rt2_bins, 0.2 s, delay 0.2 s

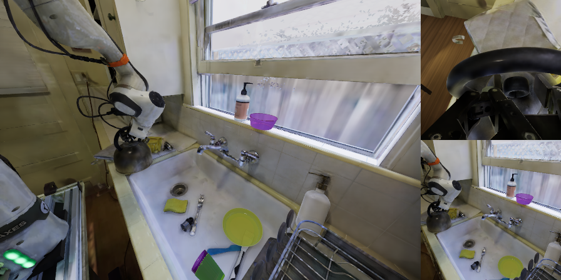R 326 305 169, -29 68 -67, 94 33 -7, 43. Camera 239 -460 499, 58 67 -46, 76 -65 1

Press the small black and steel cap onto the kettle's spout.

0 136 109 133 128 128 128 129
